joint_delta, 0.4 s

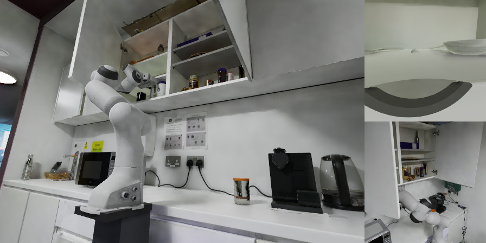R joints -70 -53 65 -81 25 141 71, 520 386 818, 98 -10 -17, -10 -99 -2, 44. Camera -517 -570 158, 82 51 25, 52 -85 3

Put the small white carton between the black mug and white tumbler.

R506468486466485534519495
